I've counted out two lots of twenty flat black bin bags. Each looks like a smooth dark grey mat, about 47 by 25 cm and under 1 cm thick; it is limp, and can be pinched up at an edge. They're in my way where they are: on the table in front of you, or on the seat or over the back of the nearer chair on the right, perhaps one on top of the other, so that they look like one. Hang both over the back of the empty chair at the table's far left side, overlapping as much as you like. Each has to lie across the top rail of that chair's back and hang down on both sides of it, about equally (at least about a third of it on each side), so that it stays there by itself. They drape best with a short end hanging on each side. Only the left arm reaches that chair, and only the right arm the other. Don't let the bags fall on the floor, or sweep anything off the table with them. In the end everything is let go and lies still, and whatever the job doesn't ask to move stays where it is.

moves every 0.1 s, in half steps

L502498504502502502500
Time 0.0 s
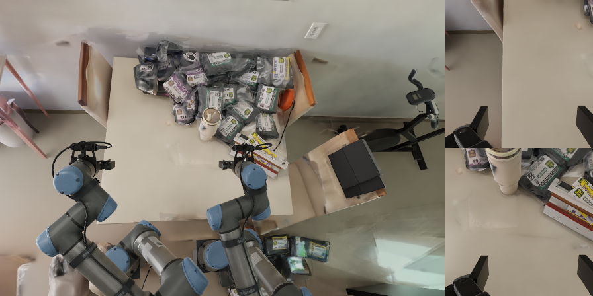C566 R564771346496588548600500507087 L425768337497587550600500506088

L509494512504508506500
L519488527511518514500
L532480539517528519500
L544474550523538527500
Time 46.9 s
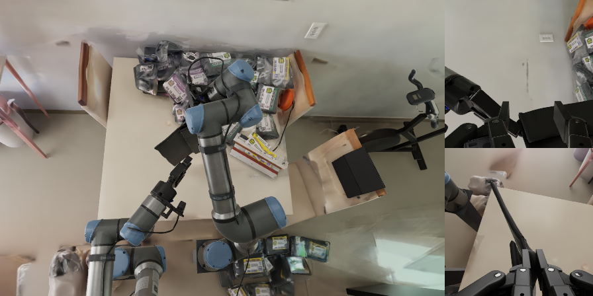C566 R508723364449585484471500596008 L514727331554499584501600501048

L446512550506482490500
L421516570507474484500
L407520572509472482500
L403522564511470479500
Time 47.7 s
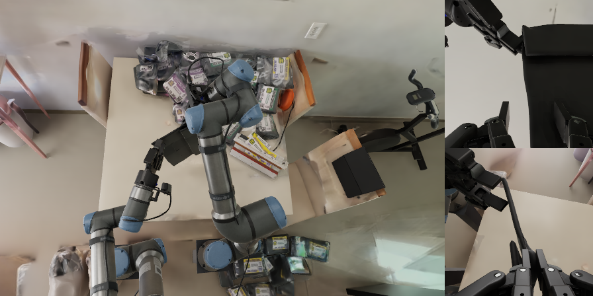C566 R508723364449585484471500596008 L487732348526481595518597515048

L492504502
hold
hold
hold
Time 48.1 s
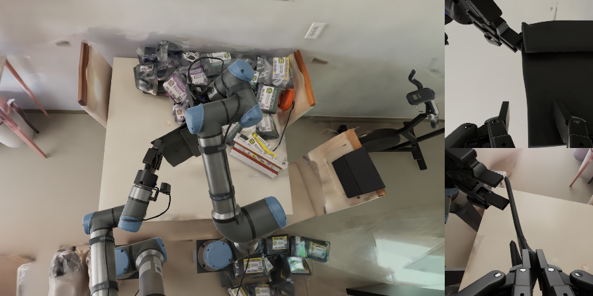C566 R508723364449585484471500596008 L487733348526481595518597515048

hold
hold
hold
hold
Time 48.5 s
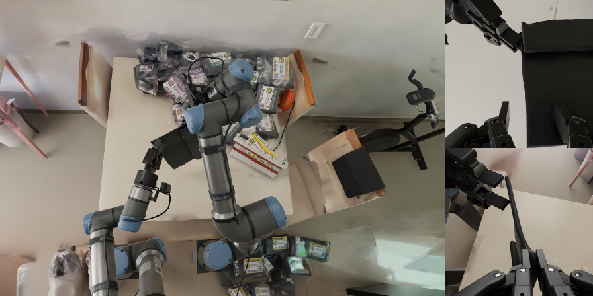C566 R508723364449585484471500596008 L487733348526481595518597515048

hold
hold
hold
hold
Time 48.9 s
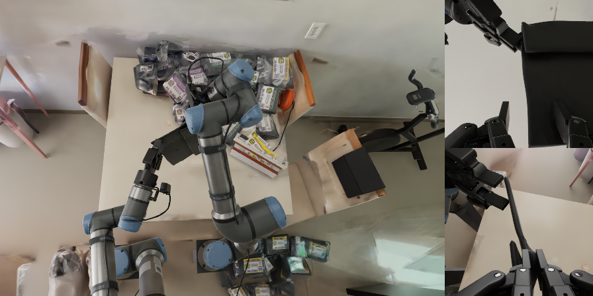C566 R508723364449585484471500596008 L487733348526481595518597515048

hold
hold
hold
hold
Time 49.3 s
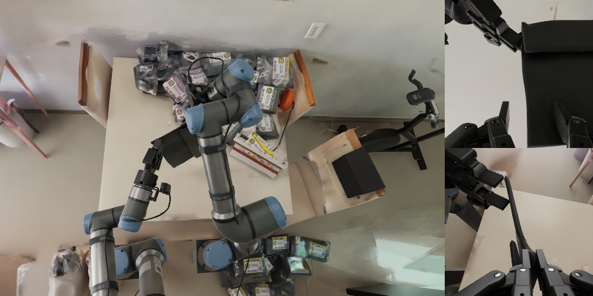C566 R508723364449585484471500596008 L487733348526481595518597515048

hold
hold
hold
hold
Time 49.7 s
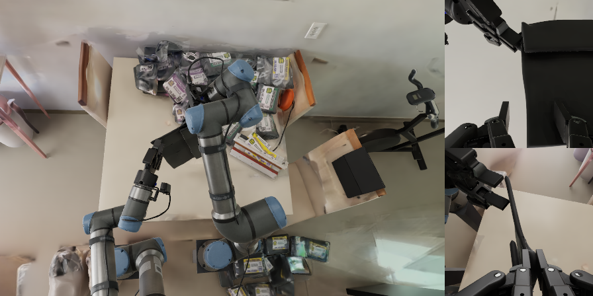C566 R508723364449585484471500596008 L487733348526481595518597515048

hold
hold
hold
hold
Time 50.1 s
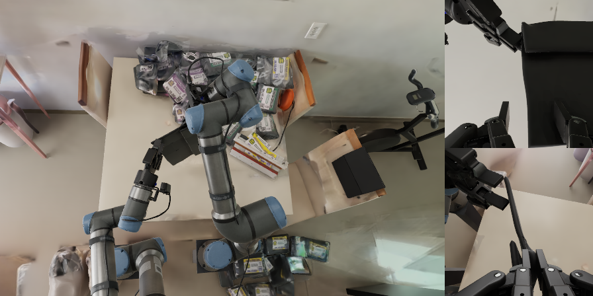C566 R508723364449585484471500596008 L487733348526481595518597515048

hold
hold
hold
hold
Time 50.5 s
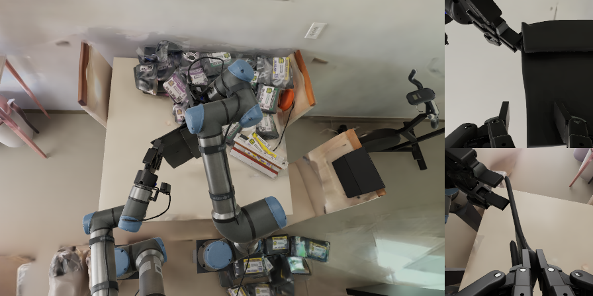C566 R508723364449585484471500596008 L487733348526481595518597515048

hold
hold
hold
hold
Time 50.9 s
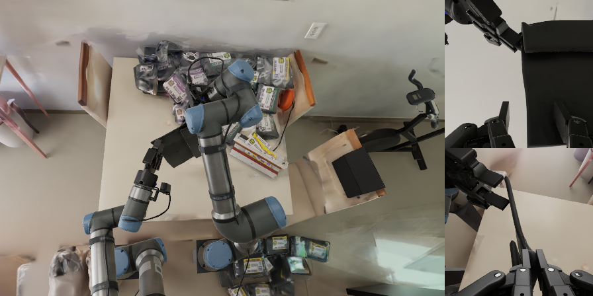C566 R508723364449585484471500596008 L487733348526481595518597515048

hold
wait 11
L500500500500500500460
L500500500500500500460
L500500500500500500460
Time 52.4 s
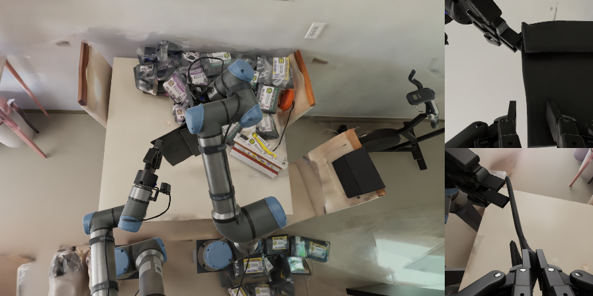C566 R508723364449585484471500596008 L487733348526481595518597515026

L500500500500500500466
L500500500500500500481
L500500500500500500491
L500500500500500500491
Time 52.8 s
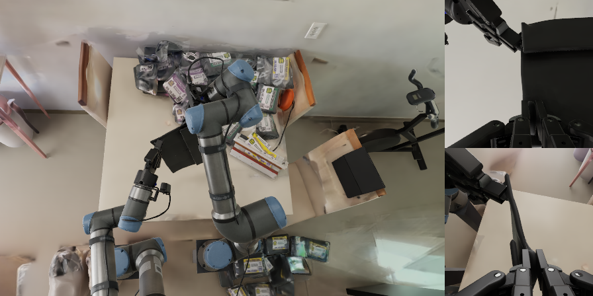C566 R508723364449585484471500596008 L487733348526481595518597515009

L500500500500500500491
hold
hold
hold
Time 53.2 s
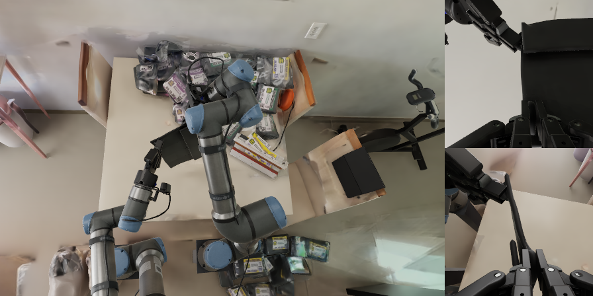C566 R508723364449585484471500596008 L487733348526481595518597515009

hold
hold
hold
hold
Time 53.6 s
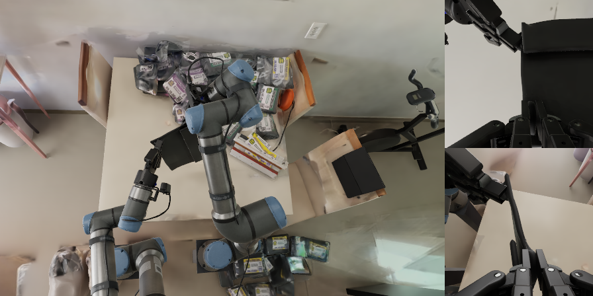C566 R508723364449585484471500596008 L487733348526481595518597515009

hold
hold
hold
hold
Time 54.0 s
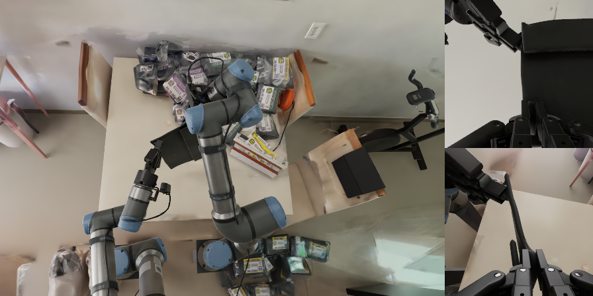C566 R508723364449585484471500596008 L487733348526481595518597515009

hold
hold
hold
hold
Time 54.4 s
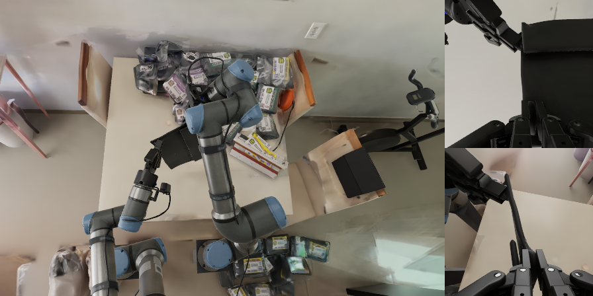C566 R508723364449585484471500596008 L487733348526481595518597515009

hold
hold
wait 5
R500500500498500506492 L498488498492500508491
R500500500495500514492 L496478496487500517491
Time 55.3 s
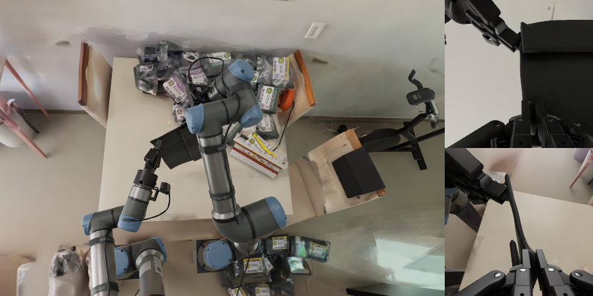C566 R507723364449584484471500596008 L487733349526482595517598513009

R500498500495500518492 L496470494483500521491
R500498500495500518492 L496472494485500519491
R500498498495500516492 L498474496487500519491
R500498498495500516492 L498476496489500519491
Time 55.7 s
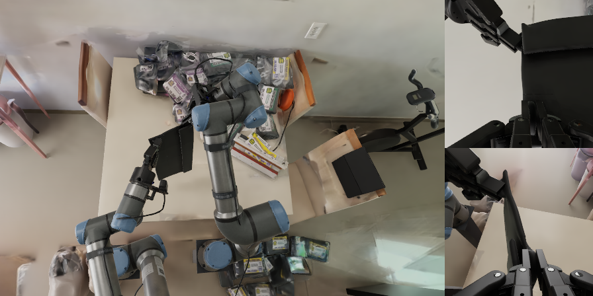C566 R507723364438576481471500596008 L486727348528497596503600502009

R500498498497500514492 L498478498489500515491
R500498500497500512492 L498480498491500512491
R500500500496500510492 L500482498491500512491
R500500500496500510492 L502484498493500512491
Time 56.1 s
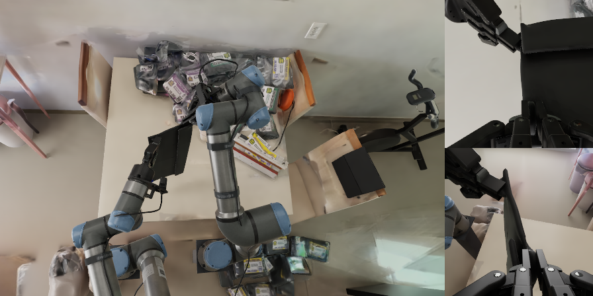C566 R507723364433571479471500596008 L485724347528506596494600495009

R500502500496500508492 L500484498492500510491
R500498498498500508492 L500484500494500508491
R500498498498500506492 L500486500494500508491
R500500498498500506492 L502488500494500508491
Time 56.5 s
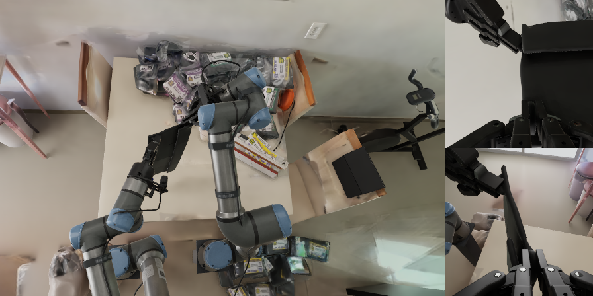C566 R507723364429567478471500596008 L485722347527512596489599491009

R502498500498500506540 L500492500494500506491
R502500498498500506540 L500492500496500506491
R500500498498500506540 L500492500496500506491
R500502498498500504526 L502490500496500506491
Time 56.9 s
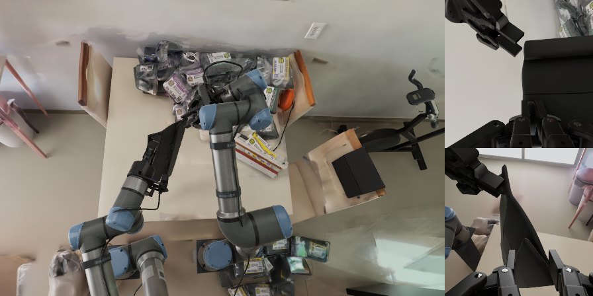C566 R507723364427564477470500596042 L485721347526516595485598488009

R500500500498500504513 L500492502
L500494502496500504491
R500500500498500504500 L500494502
L502494500496500504491
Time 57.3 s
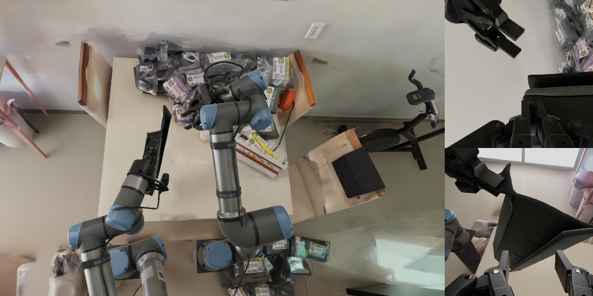C566 R507723364426563477470500596049 L485720347526518595483597486009

L500494502496500504491
R500498500500500504500 L500494502496500504491
L500494502498500504491
R500498500498500506500 L500494500498500504491
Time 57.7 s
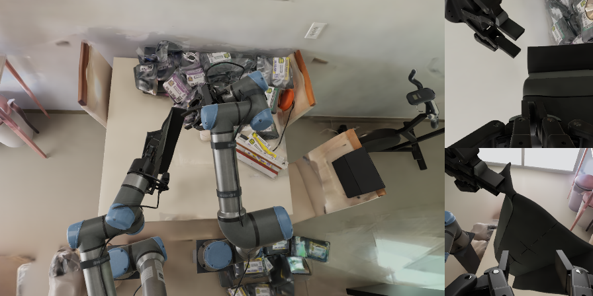C566 R507722364424561477470500596049 L486719347525521594480597484009

L500494500496500504491
R500500500498500504500 L500492502496500504491
L502494502
L500496502
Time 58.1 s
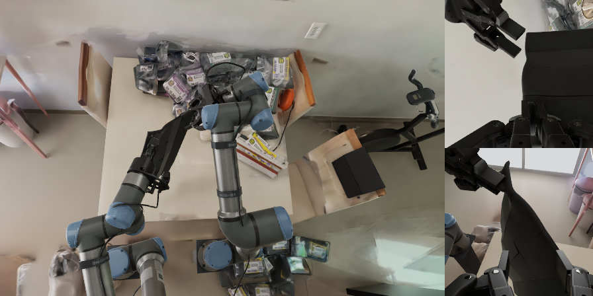C566 R507722364424560476470500596049 L486718347525523594478596482009

hold
hold
hold
hold
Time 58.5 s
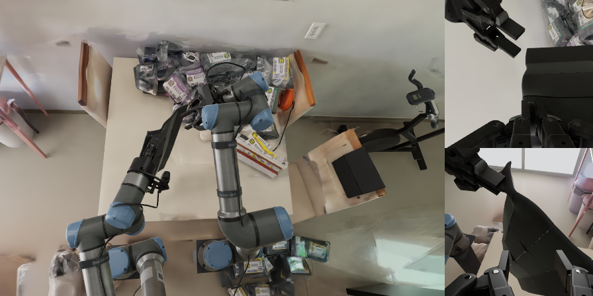C566 R507722364423560476470500596049 L486718348525523594478596482009

R537454486498510506500
R602372453497530514500
R625338434497538516500
R578396450500524510500
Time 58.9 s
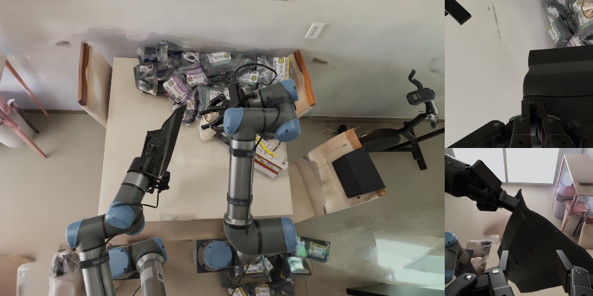C566 R522703357416553488486500599049 L486718348525523594478596482009

R521470483500506502500
hold
hold
hold
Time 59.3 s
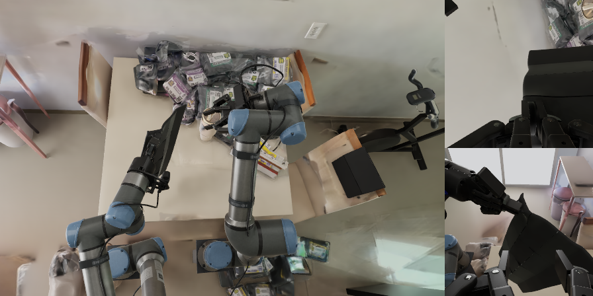C566 R524701356416553489487500599049 L486718348525523594478596482009

hold
hold
hold
hold
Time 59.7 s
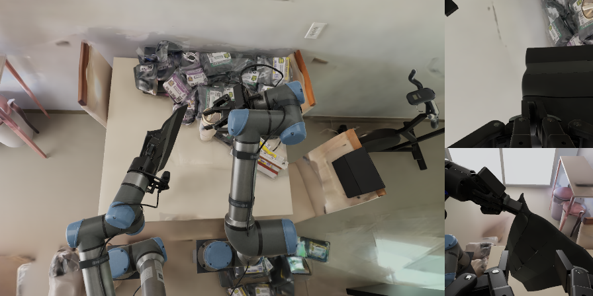C566 R524701355416553489487500599049 L486718348525523594478596482009

hold
hold
hold
hold
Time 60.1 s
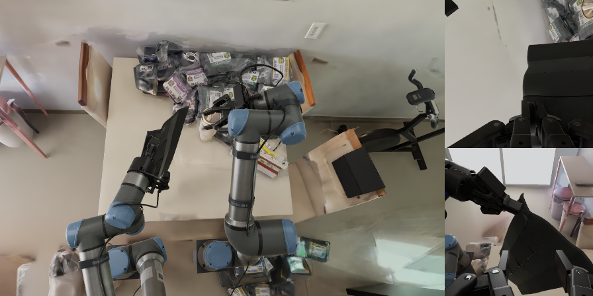C566 R524701355416553489487500599049 L486718348525523594478596482009

hold
hold
hold
hold
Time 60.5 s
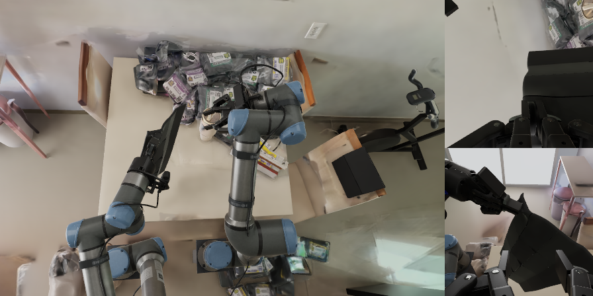C566 R524701355416553489487500599049 L486718348525523594478596482009

hold
hold
hold
hold
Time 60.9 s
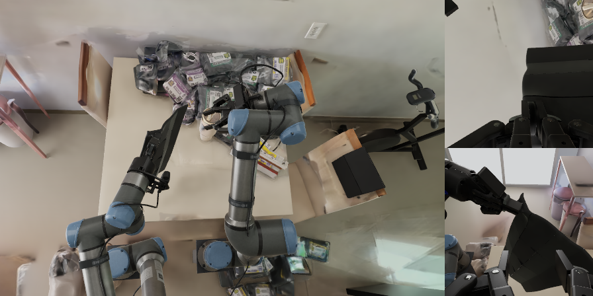C566 R524701355416553489487500599049 L486718348525523594478596482009

hold
hold
hold
hold
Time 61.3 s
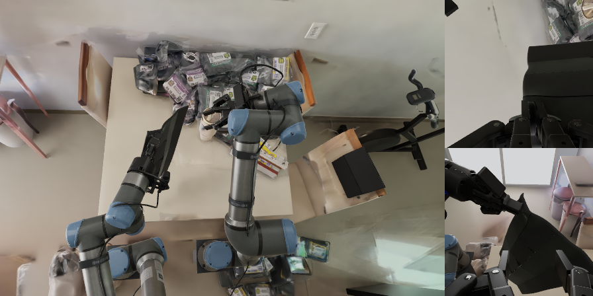C566 R524701355416553489487500599049 L486718348525523594478596482009

hold
hold
hold
hold
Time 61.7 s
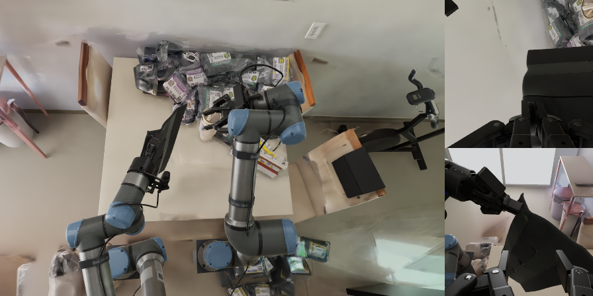C566 R524701355416553489487500599049 L486718348525523594478596482009

hold
hold
hold
hold
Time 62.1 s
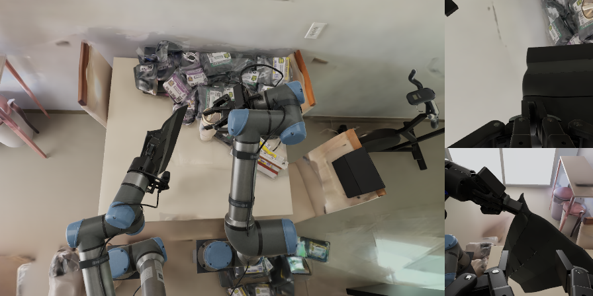C566 R524701355416553489487500599049 L486718348525523594478596482009

L496496506
L485486523498496500491
L468474549494492498491
L449462578490486494491
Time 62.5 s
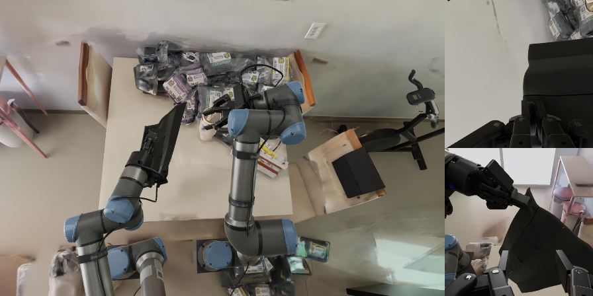C566 R524701355416553489487500599049 L483715351523524594479596481009

L433456607490480492491
L416454632488476493491
L405458654486474493491
L394466671486472491491
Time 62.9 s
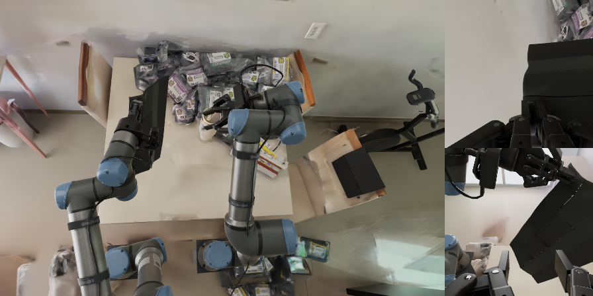C566 R524701355416553489487500599049 L466706378509532594488594470009

L384480689486468491491
L379498700486466491491
L377516708484464493491
L377538708486464493491
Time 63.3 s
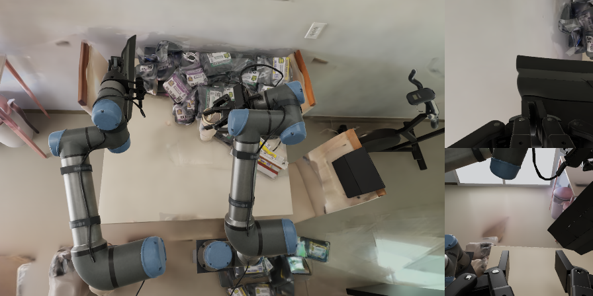C566 R524701355416553489487500599049 L444705415490540591501592460009

L381558704486464495491
L385580693488466495491
L394594679488466495491
L403606661490468496491
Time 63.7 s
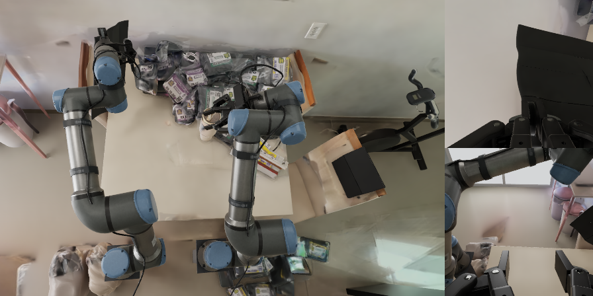C566 R524701355416553489487500599049 L423719450472547584513588454009

L416608640490470498491
L427608617492474498491
L440600595494478498491
L451588574496482500491
